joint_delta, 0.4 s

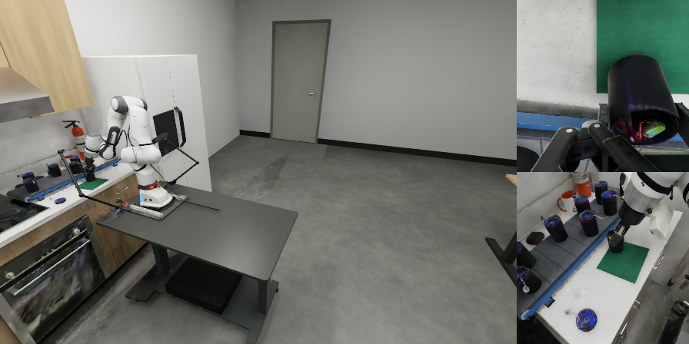R joints 106 -16 -113 -147 -62 174 40, 520 45 243, 42 10 -90, -19 98 2, 62. Camera -1264 1089 1081, 33 -83 -45, -93 -37 0

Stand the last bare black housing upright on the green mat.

R496511499491501502500461
